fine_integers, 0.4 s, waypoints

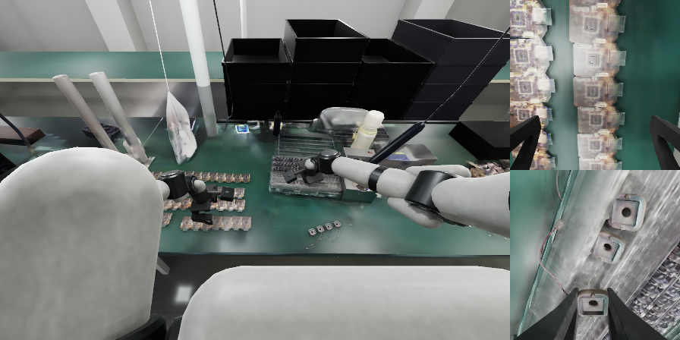R 609 -157 69, 27 -4 -96, 92 31 24, 22. L 443 219 85, 0 -21 -98, -100 2 0, 89. Base. Camera 66 61 694, 69 0 -72, 0 -100 0
60859,-15683,6888,17063,23379,1843,2200,44287,21871,8493,20939,-21276,2209,8920,0,0,0

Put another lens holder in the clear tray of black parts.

61189,-15659,6765,17063,23379,1843,1173,44297,21877,8495,20933,-21301,2203,8920,-17,1,1
